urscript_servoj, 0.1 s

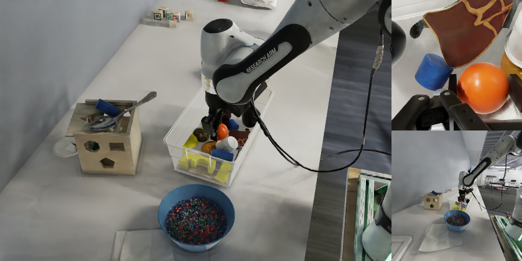R joints -13 6 -3 -134 -5 140 6, 487 -151 35, -3 -6 -100, 29 95 -7, 56. Camera 262 775 893, 23 -71 -67, -95 -31 0
servoj([-0.2279, 0.0996, -0.0510, -2.3387, -0.0920, 2.4390, 0.1008])
rq_move(92)

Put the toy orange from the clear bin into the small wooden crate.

servoj([-0.2277, 0.1049, -0.0512, -2.3285, -0.0954, 2.4344, 0.1024])
rq_move(93)
